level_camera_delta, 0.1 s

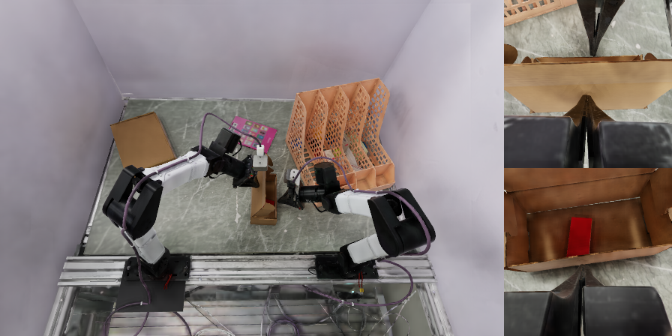R 138 901 417, -89 44 15, 17 1 99, 0. L 47 821 437, 84 54 -9, -9 -3 -100, 0. Camera 943, 3 85 52, 100 -4 0

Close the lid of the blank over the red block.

R500499502500501500500 L500500500
